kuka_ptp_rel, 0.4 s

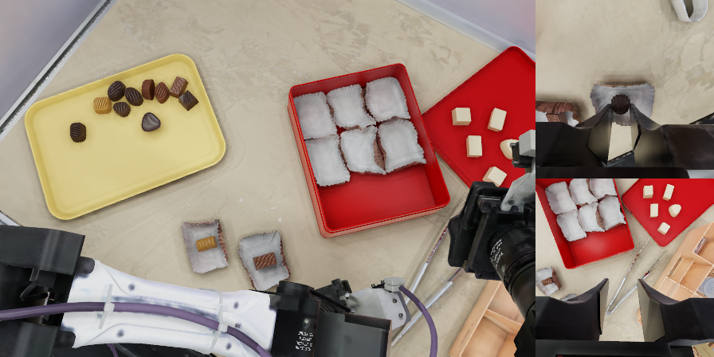R joints 20 84 77 -38 -5 -5, 362 -159 207, 62 32 -72, 46 -89 0, 40. L joints -67 114 80 -39 -10 -26, 168 -61 28, 26 -19 -95, -64 -77 -2, 25. Camera 153 -2 751, 22 14 -96, 53 -85 0

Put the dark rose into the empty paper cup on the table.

R: GRIP(40.3)
L: PTP_REL {A1 0.14, A2 0.07, A3 -0.22, A4 0.36, A5 0.47, A6 0.39}
L: GRIP(37.9)
